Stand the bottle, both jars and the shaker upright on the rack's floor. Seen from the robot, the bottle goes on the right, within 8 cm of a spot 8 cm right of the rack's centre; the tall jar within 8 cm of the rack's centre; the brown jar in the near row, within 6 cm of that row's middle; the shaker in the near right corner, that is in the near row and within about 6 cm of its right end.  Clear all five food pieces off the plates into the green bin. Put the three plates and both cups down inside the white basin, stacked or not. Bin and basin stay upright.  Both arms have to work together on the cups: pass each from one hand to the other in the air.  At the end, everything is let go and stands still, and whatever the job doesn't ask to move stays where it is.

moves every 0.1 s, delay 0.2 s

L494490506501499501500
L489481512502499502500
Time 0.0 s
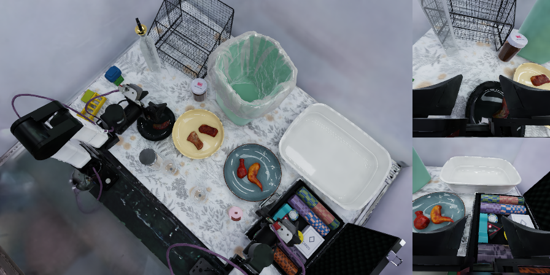C576 R570714244572514568569493428092 L453723347559522578581485443092

L481463522505498503500
L477449530507498504500
L475448532506499506500
L475456528504501509500
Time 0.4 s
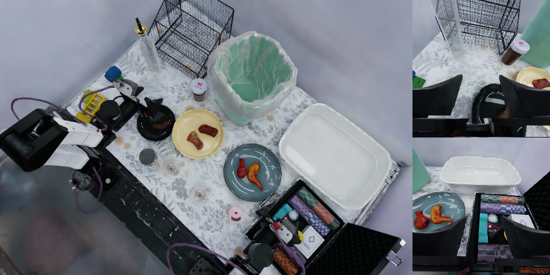C576 R570714244572514568569493428092 L447713353555517582584487447092

L477465527501502511500
L479468527500502511500
L490478524500503509500
L500487518500504506500
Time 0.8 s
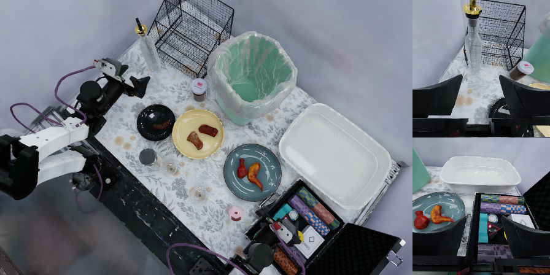C576 R570714244572514568569493428092 L438697364549515586587495451092

L507497512499505505500
L508502511499504504500
L506496511501503502500
L505491511503502501500
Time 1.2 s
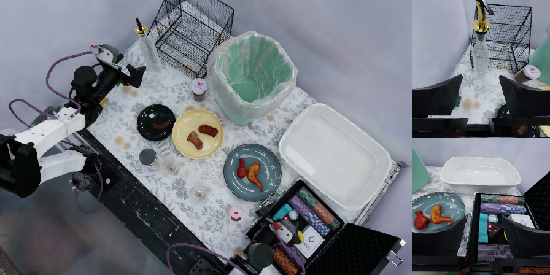C576 R570714244572514568569493428092 L438695369550519585586498450092

L505488511504502500500
L505487512504501500500
L505486512504501500500
L504486510505501500500
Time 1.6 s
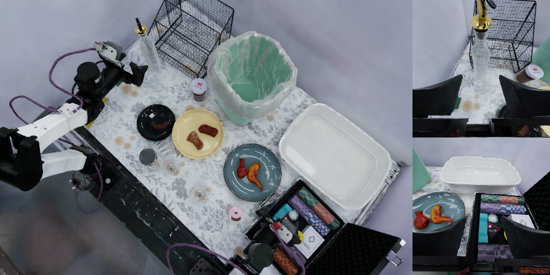C576 R570715244572514568569493428092 L439696372550520584586498449092

L503486507505501500500
L502488505504501500500
L502488505504501500500
L502488505504501500500
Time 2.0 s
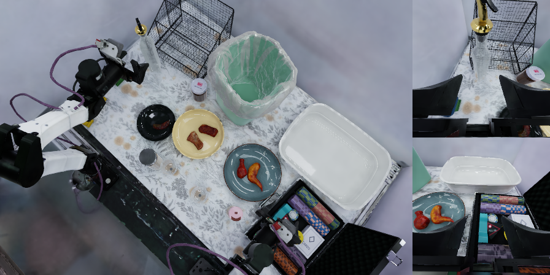C576 R570715244572514568569493428092 L439696373550520584586498449092

L502488505504501500500
L502490504504501500500
L501494502503501500500
L501496501
L501497501
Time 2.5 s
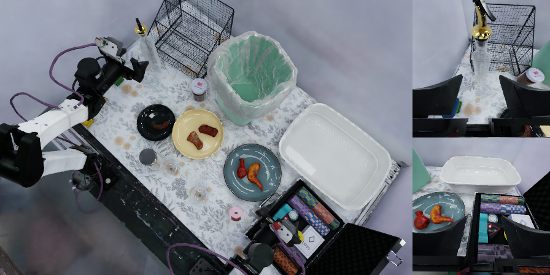C576 R570715244572514568569493428092 L440694374550519584586500449092

L500497501
L500498501
hold
hold
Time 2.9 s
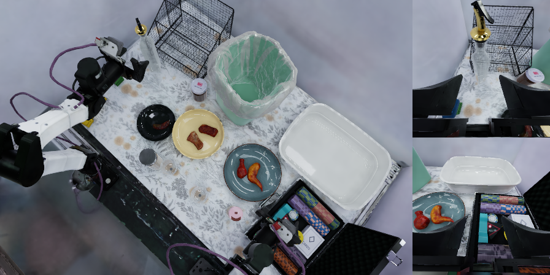C576 R570715244572514568569493428092 L440693374551517584585501448092

hold
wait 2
L507503512
L514504525
L515504527
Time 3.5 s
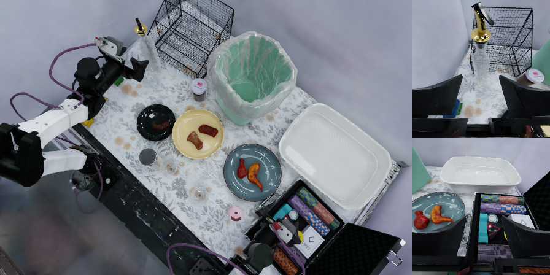C576 R570715244572514568569493428092 L440693375551517584586501448092

L518503528
L518500527
L518498527
L518500523
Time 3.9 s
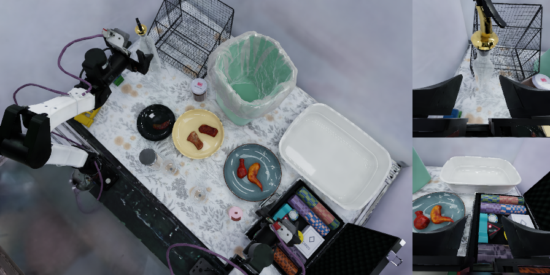C576 R570715244572514568569493428092 L444695385551518584586500448092

L514500512
L510499507
L507498501
L506498500
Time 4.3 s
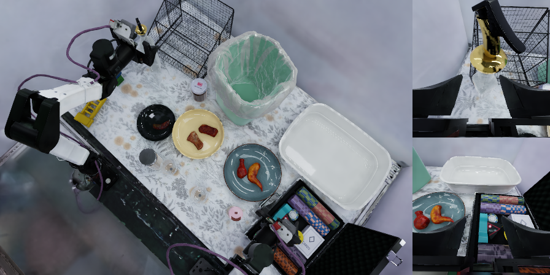C576 R570715244572514568569493428092 L447696391551518584585501448092

L505499499
L505499498
L505500498
L505500498
L505500498500500499460
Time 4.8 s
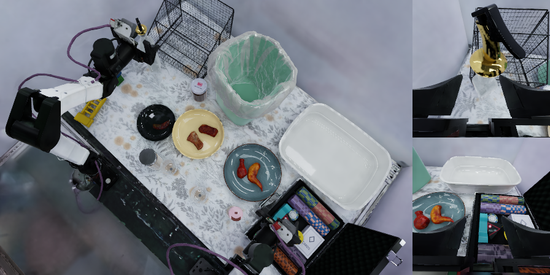C576 R570715244572514568569493428092 L448696392551517584586501448092

L503500499500500499460
L501500500500499499460
L499501500499499499476
L499501500499500500476
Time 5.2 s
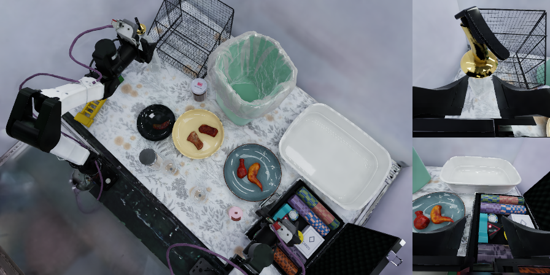C576 R570715244572514568569493428092 L449695391551517584585501448057

L499501500499500500476
L499490500
L499478500
L499467500
L499457499
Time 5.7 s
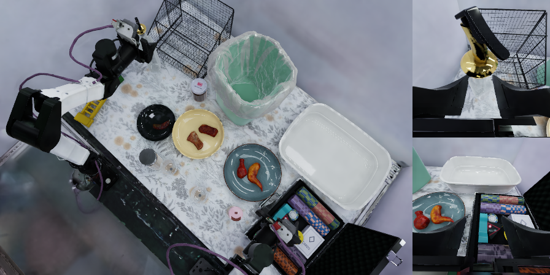C576 R570715244572514568569493428092 L449695391551518584586501448057

L498457497503500498490
L498458497506500497490
L498462498507500496490
L499466499507500496490
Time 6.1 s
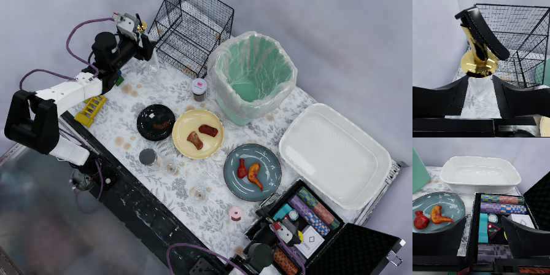C576 R570715244572514568569493428092 L449693391550524583586500449057

L499466500508500496490
L500464501509500496490
L500464501509500496490
L500470502507500496490
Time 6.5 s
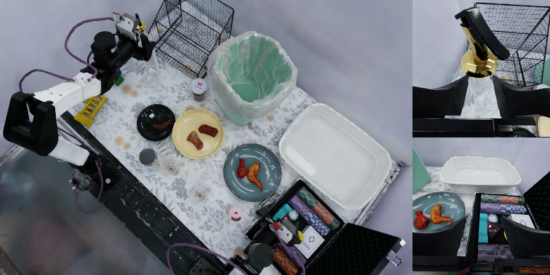C576 R570715244572514568569493428092 L449692391550524583586500449057

L500482502505500498490
L500495502
L501504501
L501505501
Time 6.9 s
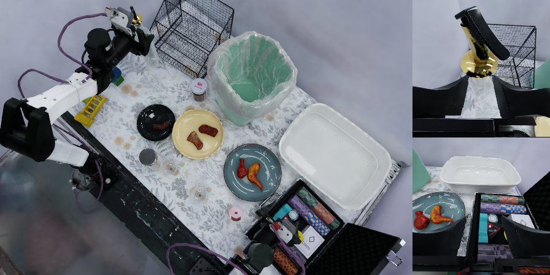C576 R570715244572514568569493428092 L449683391550517585586500449057

L501506501
L500505501
L500506501
L500507500
L501507500
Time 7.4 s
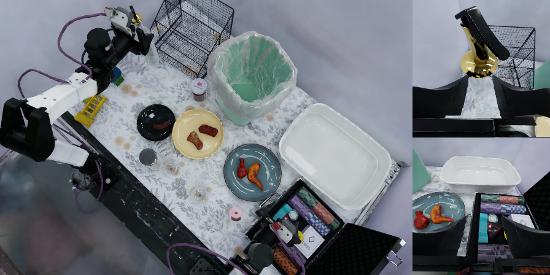C576 R570715244572514568569493428092 L449683391550516585586500449057

L500506500
L500506500
L500506500
L500505500
L500504499
L500503499
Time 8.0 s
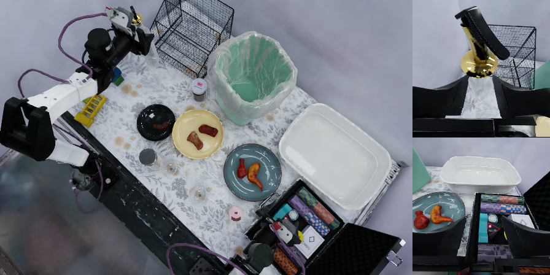C576 R570715244572514568569493428092 L449684391550517585586500449057

L500502499
L499502499
L497491488
L496481476
L499462462499501500490
L502443450500502500490
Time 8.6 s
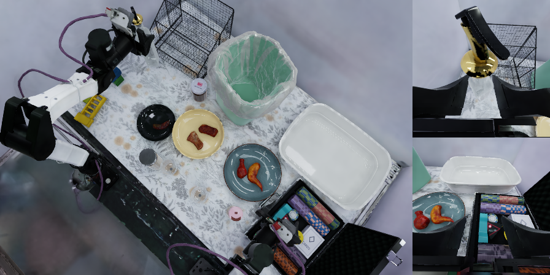C576 R570715244572514568569493428092 L449685391550518585586500449057

L520432455501504499490
L533433465499504500490
L546440483497504500490
L551452492495503502490
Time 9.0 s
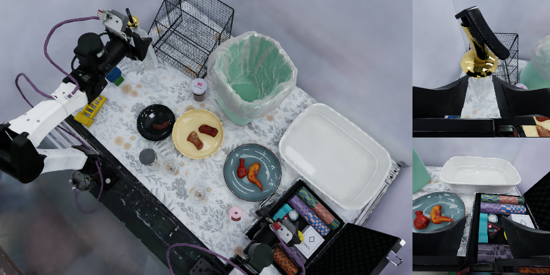C576 R570715244572514568569493428092 L454666378555513583583502444057

L554466499493500503490
L555476503491498504490
L548484506491497504490
L540486510493496503490
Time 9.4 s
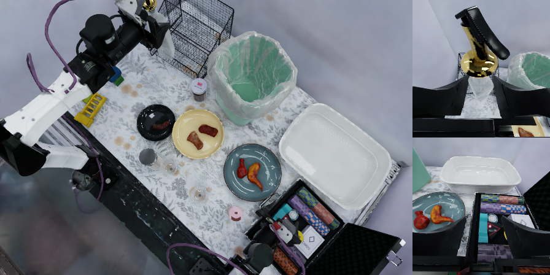C576 R570715244572514568569493428092 L474648377560511579579502439057

L530488513495495502490
L525493521496495502490
L523497524496496502490
L520499524496497501490
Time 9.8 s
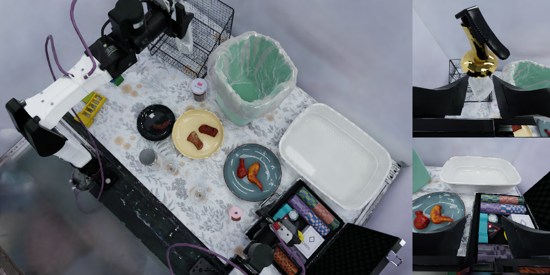C576 R570715244572514568569493428092 L488644382560514579580501440057

L512500516496498501490
L508499512497498501490
L505495510497498500490
L506492511
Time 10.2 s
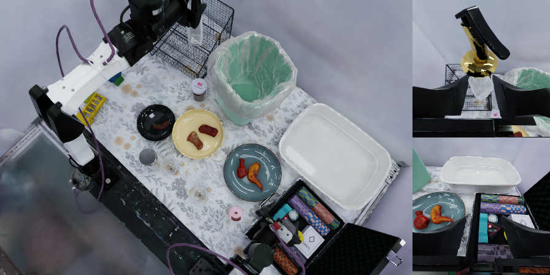C576 R570715244572514568569493428092 L495647390559516579580502440057

L505492510
L503496507
L502497505
L501496505
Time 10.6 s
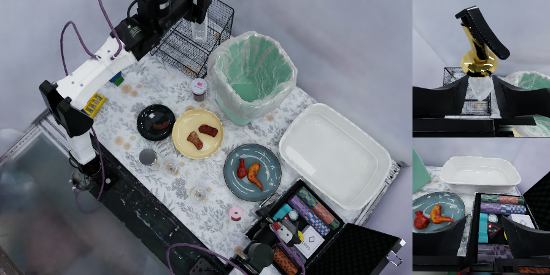C576 R570715244572514568569493428092 L499646393559516579580501440057

L500494505
L500494506
L498494504
L496495502
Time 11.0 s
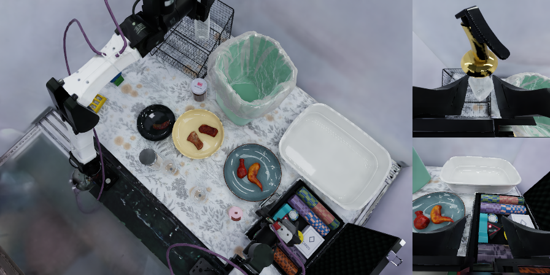C576 R570715244572514568569493428092 L501646396559516579580501440057

L494495500
L493494500
L493493500
L493493500
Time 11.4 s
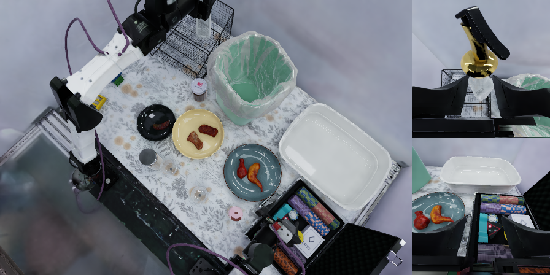C576 R570715244572514568569493428092 L501647396559516579580501440057

L494493500
L495497500
L497500500
hold
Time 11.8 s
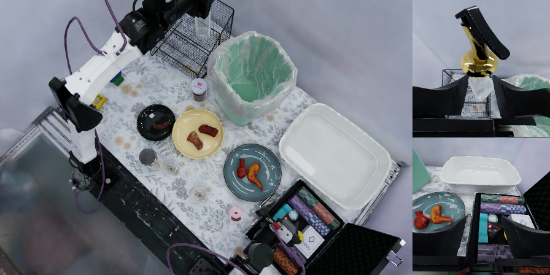C576 R570715244572514568569493428092 L500645396558517580581500441057

hold
hold
L499497500
L499498500
